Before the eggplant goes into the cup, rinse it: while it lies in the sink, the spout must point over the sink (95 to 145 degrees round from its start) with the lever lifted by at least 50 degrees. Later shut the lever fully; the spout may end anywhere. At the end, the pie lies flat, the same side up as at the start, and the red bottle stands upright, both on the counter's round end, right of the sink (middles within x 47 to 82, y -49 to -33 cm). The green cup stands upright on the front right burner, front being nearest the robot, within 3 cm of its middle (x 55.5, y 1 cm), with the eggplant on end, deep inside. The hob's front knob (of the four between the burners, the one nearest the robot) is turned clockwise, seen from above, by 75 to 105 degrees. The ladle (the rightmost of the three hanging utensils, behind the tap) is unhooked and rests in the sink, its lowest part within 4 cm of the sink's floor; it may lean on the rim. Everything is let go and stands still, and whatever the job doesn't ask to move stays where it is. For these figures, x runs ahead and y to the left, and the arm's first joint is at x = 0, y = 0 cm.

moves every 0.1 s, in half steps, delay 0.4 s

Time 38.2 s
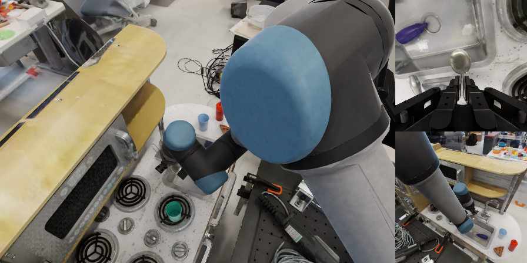C553 R475688360480593530438512422008

R555532490485438477500
R550536493487442478500
R535550495492460485500
R522562496494476490497
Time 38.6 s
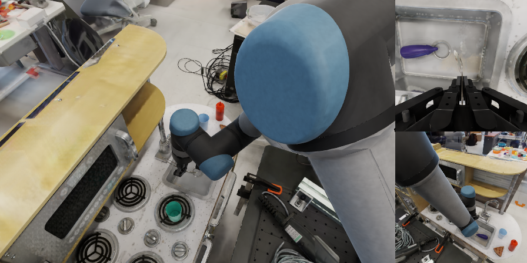C553 R489694356495600508473506404003

R509568496499492498497
R505564497
R502540499
R501522498
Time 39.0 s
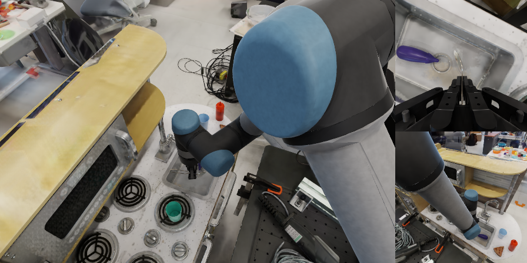C553 R496701355505600501506501400003

R501506498498500499521
R501506498498500499521
R502504499499500498521
R502504499501500498508
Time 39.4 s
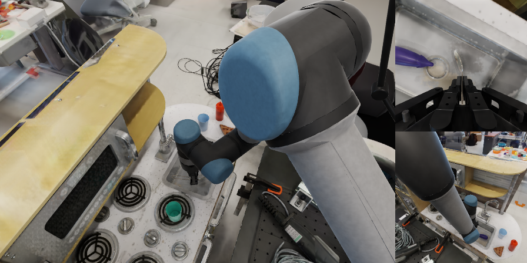C553 R497709354506600501508501400003

hold
R501502498
hold
hold
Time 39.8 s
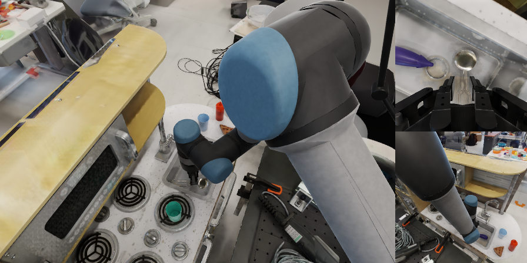C553 R497710355506600501508500400024

R501474498
R501448498
R499402504499502502500
R499376512501506504500
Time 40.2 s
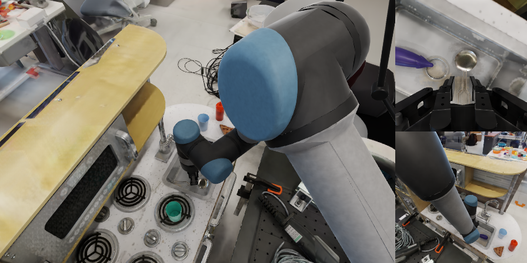C553 R497710354506600501508500400024

R497360543501516513509
R496364567501524521509
R493380597498520531516
R487392608496512536507
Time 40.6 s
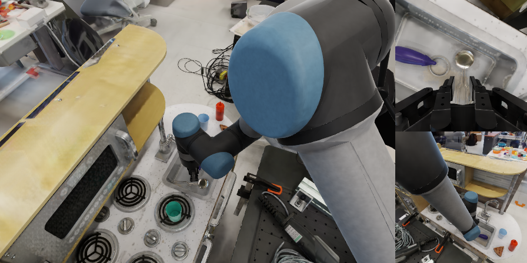C553 R497699354506600500507500400024

R483420618495486542507
R479436617492466545500
R478454614493448548500
R479458610491444547500
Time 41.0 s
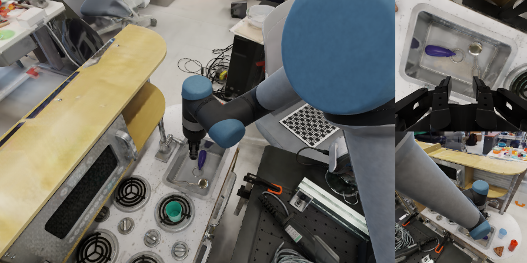C553 R496677367492600499496499400037

R473468600490442547500
R464470594488440546500
R446484570482440543496
R436490553481442540500
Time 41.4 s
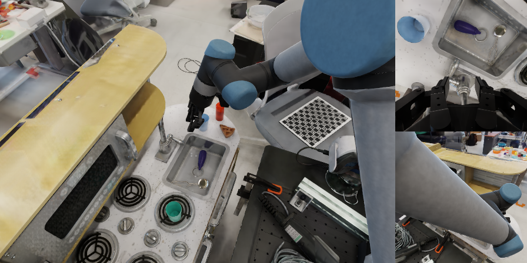C553 R492666387466593490518496402040

R424502527476446535490
R423506517477448533494
R436508506481460524494
R453506504487470517500
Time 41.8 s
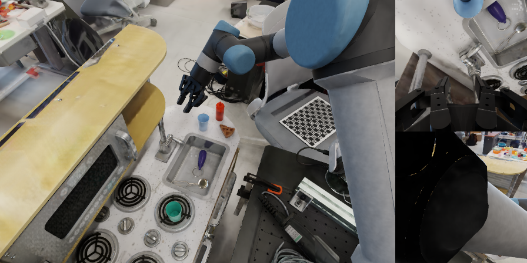C553 R485661402450579465554497416038

R477502502494486507500
R489502501499494504500
hold
hold
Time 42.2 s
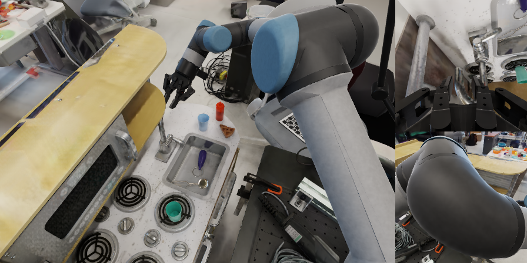C553 R473662405450563440576499435030

R499496502
R499496502
R500496500
hold
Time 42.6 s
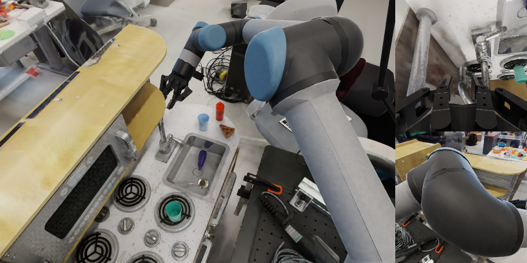C553 R471663405451561437579500439030

hold
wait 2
R489510487
R478524473
R471534463498498499500
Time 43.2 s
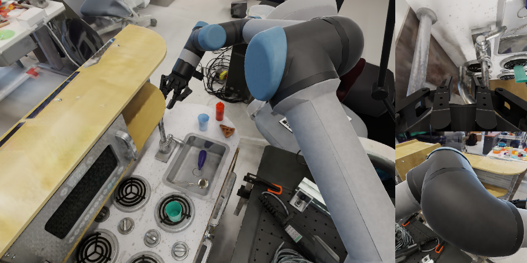C553 R470662405451561437579500439030

R471534463
R497526474501506498500
R525518484501516498500
R561506487503530497500
R577502483503540497500
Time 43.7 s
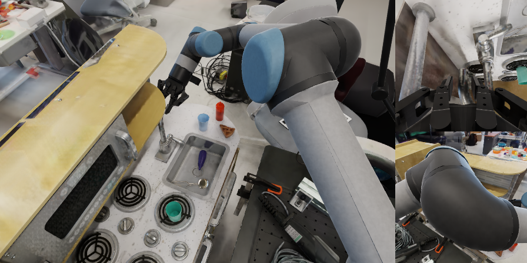C553 R467666401451561437579500439030

R584500465503546495500
R579498453503546495500
R564498432503546495500
R551498425503546495500
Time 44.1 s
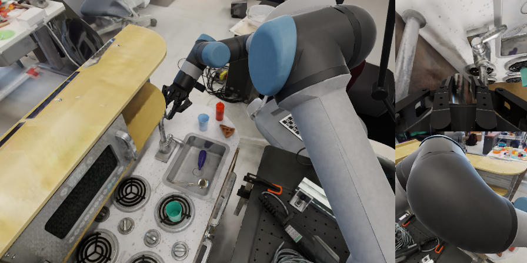C553 R472669398445562444572500430030

R527498414502546494500
R516500411502544494500
R494500415502542494500
R483500423502538494500
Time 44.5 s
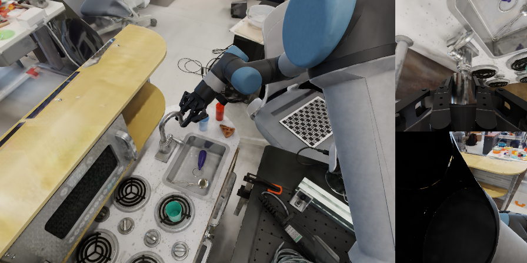C553 R484669390435565461552500415030

R480500445499528496500
R483502462499520498500
R490502483498508499500
R496504491
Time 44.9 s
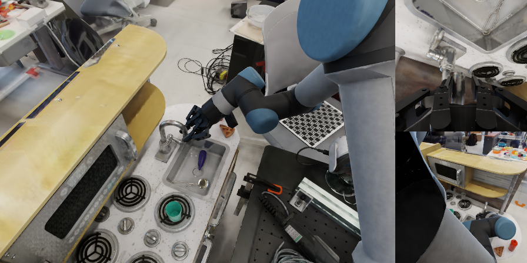C553 R487669373429568483523500403030

R501504496
hold
hold
hold
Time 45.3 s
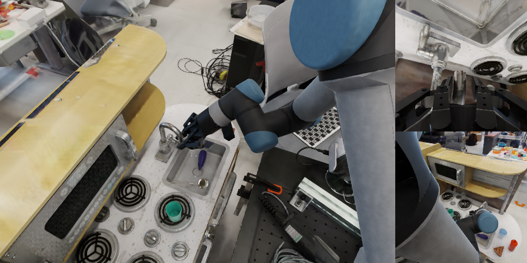C553 R484668367428569491512500401030

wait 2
R504504501500500500510
R505504503500498500510
R515494506500496500510
R521484506
R536470514499498496500
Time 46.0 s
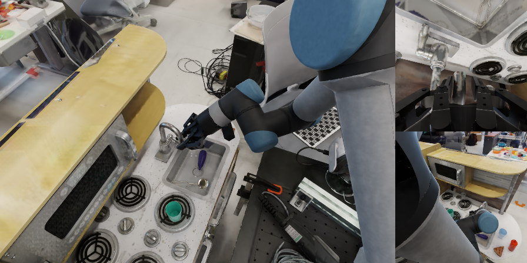C553 R484668367428569491512500401030

R542466520498498493500
R538486543491494479500
R528512559484492467500
R511538582474490450500
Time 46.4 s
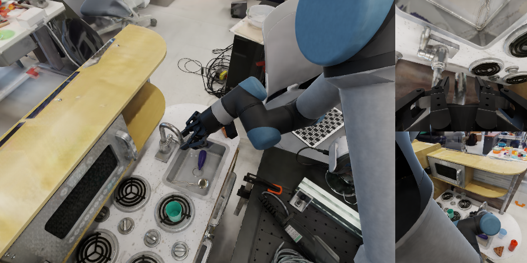C553 R487667368429569489514499401040

R505550588467492444500
R482562582460496442489
R465570567455504444489
R455568546459508454490
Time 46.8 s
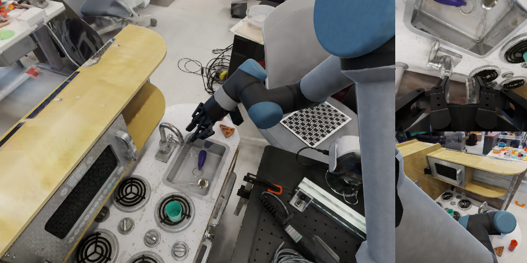C553 R493666374437576483516492402040

R460568535465508462500
R471558509479504478500
R480556490489502489500
R490534483
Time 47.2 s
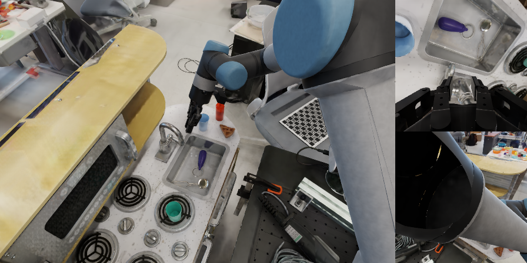C553 R490678389470586459509460409029

R495518495
R498502501
hold
hold
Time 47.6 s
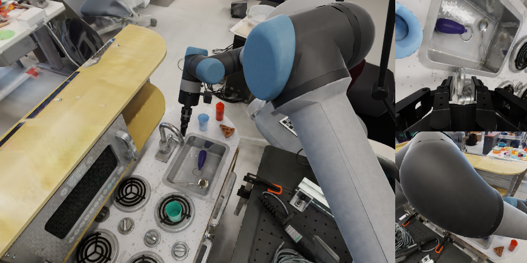C553 R485688391481584449500448415029

hold
R494518490
R491534479
R489544472
R489540472
R493520480501506498500
R500502485501510498500
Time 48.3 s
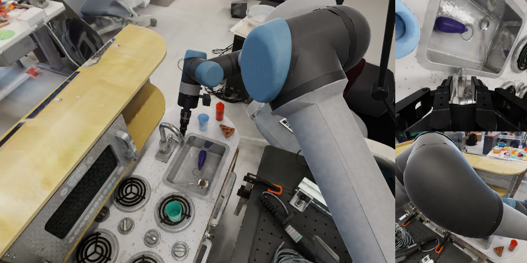C553 R485689390481584448500447415029

R502482492501524498500
R503474497501534498500
R498466499499542498500
R498466501499542498500
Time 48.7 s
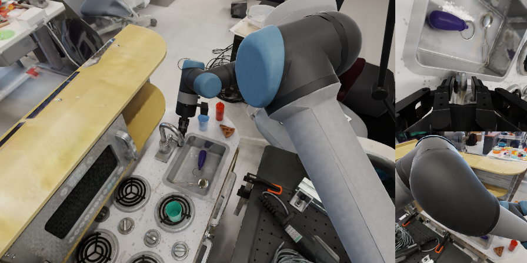C553 R483696385481584449498448415029

R491464504499542498500
R490466506497544497500
R488468507497540497500
R490472508496534499500
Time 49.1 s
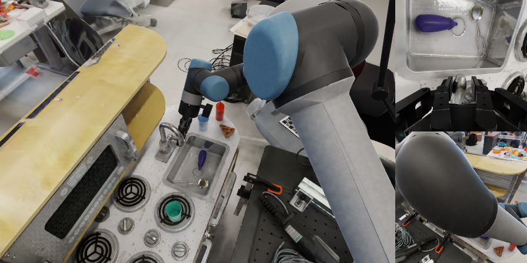C553 R483692385472584454480447417029

R486472521500518500500
R482470535500508500500
R481468540507494504500
R481468532512488507500
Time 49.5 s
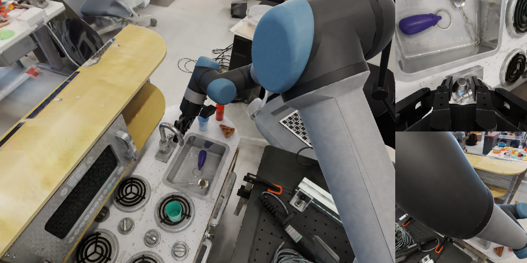C553 R481688385462584460459446426029

R486476513528470518500
R489476501541458525500
R494480492551448532500
R494476492551448532500
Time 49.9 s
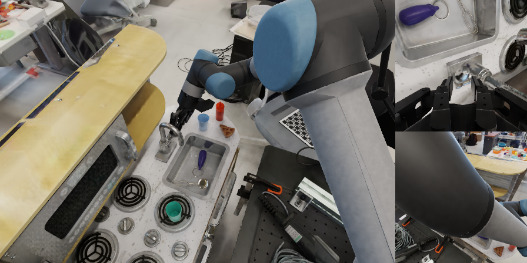C553 R478683391460584463456447427029

R496480493540458527500
R497482495532468521500
R499488498516484510471
R500490500507494504471
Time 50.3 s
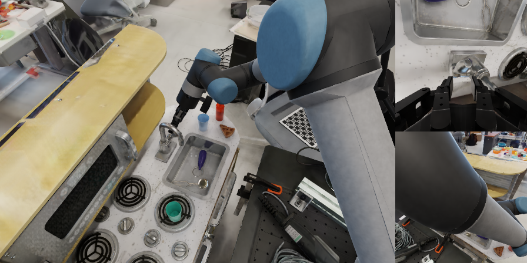C553 R476680391455585473485463408029

R499492502500500500472
R499492502502500501488
R499494502
R501494502
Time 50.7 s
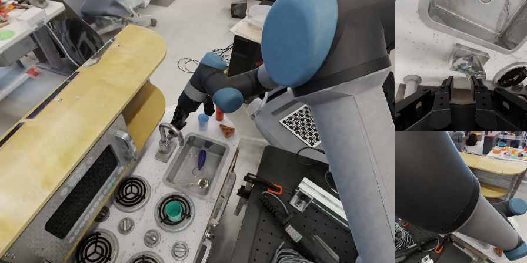C553 R476678389450584479506479402020

R499496502
hold
hold
hold
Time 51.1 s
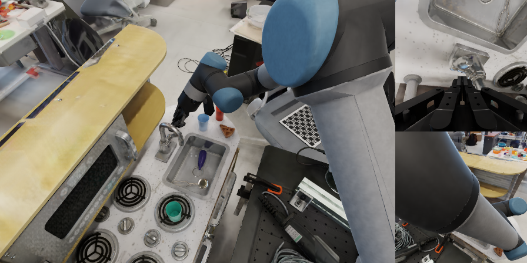C553 R476678389450584479505479402001

R514512493
R528528487
R537544487
R534554490
R526554497
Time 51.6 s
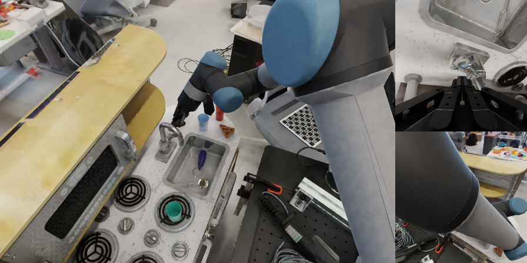C553 R476677389450584479506479402001

R519550499
R510534501
R504522499
R502510499
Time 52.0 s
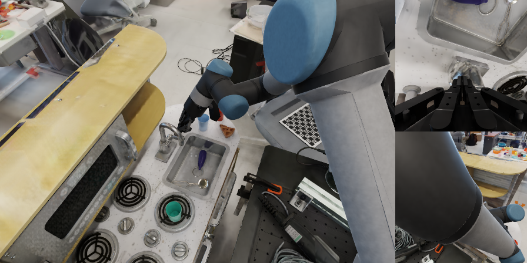C553 R481684388449584480506480402001

R502508499
R502508499
R501508498
R501506498
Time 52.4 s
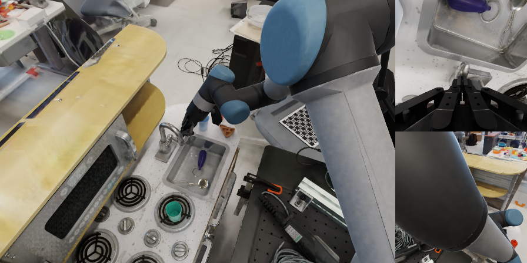C553 R483688388449584480506480402001

hold
hold
hold
R501502498
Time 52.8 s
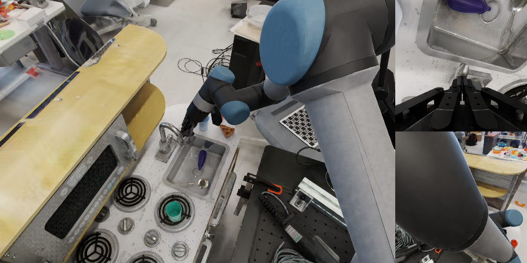C553 R483689388449584479506479402001

R501502498
R501504498
R498504499
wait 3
R501502498
hold
hold
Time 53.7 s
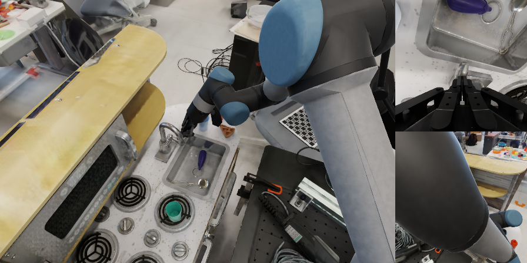C553 R483690388449584479506479402001

R498502499
hold
R500500500
R500500500
hold
R502498499
R497496503
R497498503
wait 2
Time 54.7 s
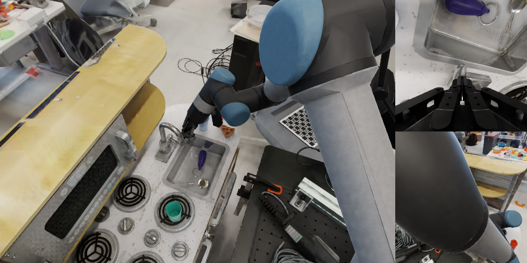C553 R483690387450584479505479402001

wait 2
R508480502500502500514
R518464503
R524466502495520495500
R525484500492536490491
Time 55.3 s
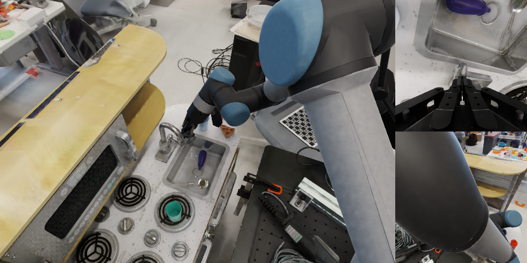C553 R483690387450584479505479402001

R527502499488558484500
R530506498486568482500
R532508498485576479514
R532506498485578479514
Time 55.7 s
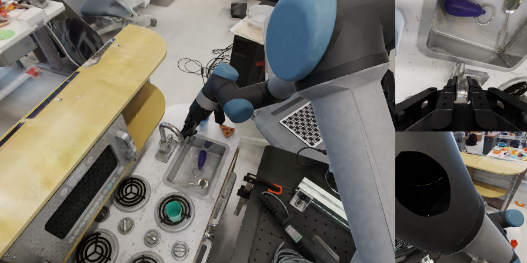C553 R486686387450584481499478403015

R533508499485578479520
R534508497483578479508
R532508496483576479514
R532506496485576479508
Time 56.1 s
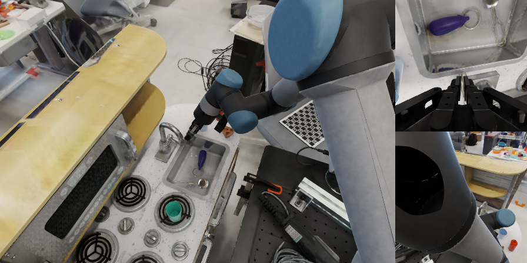C553 R491688387455589494456472415012

R532508496485576479515
R534508497485578479508
R532506496485574479515
R530504498487570480509
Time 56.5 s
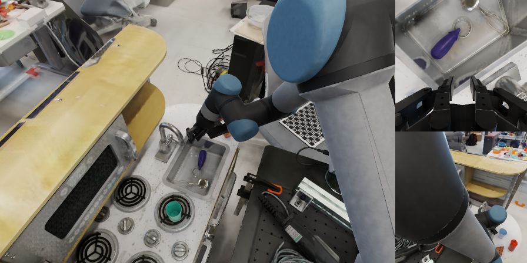C553 R497691387465594502422473444026

R521502497490554485508
R515500500492540490500
R506496502497518497500
R501494502500506500500
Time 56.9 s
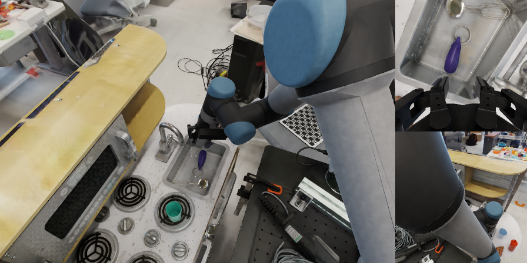C553 R504693386483598506402483495046

R499494502
R499494502
R499494502
R499494502
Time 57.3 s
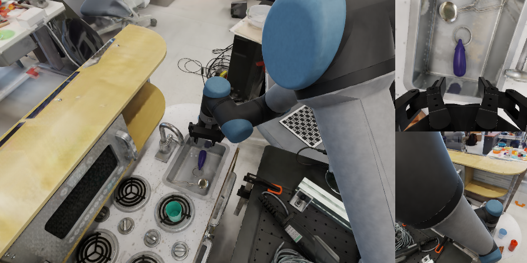C553 R507694385490599504402489518050

R499496502
hold
hold
hold
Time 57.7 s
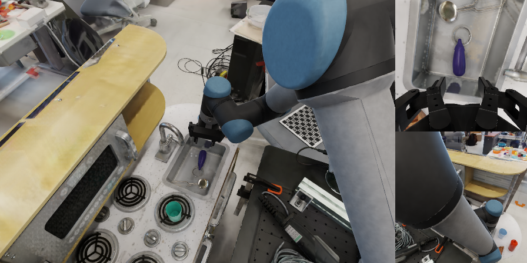C553 R507694385489599505402489517050

R502526501498502499494
R501554502498504499494
R499582502498504499495
R497590503498504499500
R498584501
R496572501
